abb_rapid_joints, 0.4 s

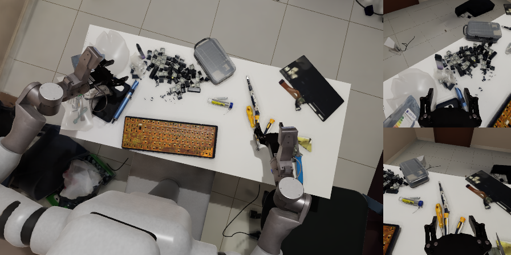R joints -32 26 26 -129 18 46 25, 384 -325 115, 77 21 -60, 25 -97 -1, 70. L joints 3 58 8 -119 -48 48 -11, 452 232 125, 62 -43 -66, -57 -82 0, 70. Camera 238 -92 1024, 9 3 -100, 23 -97 -1
T_ROB_R: MoveAbsJ [-32.0,26.5,25.9,-129.1,18.3,46.4,25.0], vmax, fine, tool0;
T_ROB_R: g_MoveTo 70.2;
T_ROB_L: MoveAbsJ [2.8,57.6,8.0,-118.6,-48.1,47.6,-11.1], vmax, fine, tool0;
T_ROB_L: g_MoveTo 70.2;

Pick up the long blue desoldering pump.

T_ROB_R: MoveAbsJ [-42.2,28.0,37.5,-125.7,20.4,37.1,34.9], vmax, fine, tool0;
T_ROB_L: MoveAbsJ [-5.4,65.9,15.9,-112.4,-42.5,41.4,-29.1], vmax, fine, tool0;
